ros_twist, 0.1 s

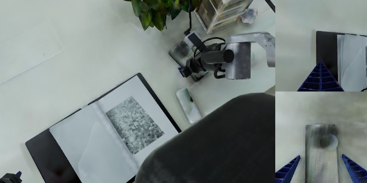R 364 -345 17, 49 6 -87, 12 -99 0, 103. L 320 346 111, 43 -29 -86, 3 -94 34, 0. Camera 151 29 896, 24 -15 -96, -54 -84 0

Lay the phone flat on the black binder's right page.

right_twist: {linear: {x: 0.001, y: -0.002, z: 0.006}, angular: {x: 0.00, y: 0.00, z: 0.00}}
right_gripper: {position: 0.103}
left_twist: {linear: {x: 0.000, y: 0.000, z: 0.000}, angular: {x: 0.00, y: 0.00, z: 0.00}}
left_gripper: {position: 0.000}
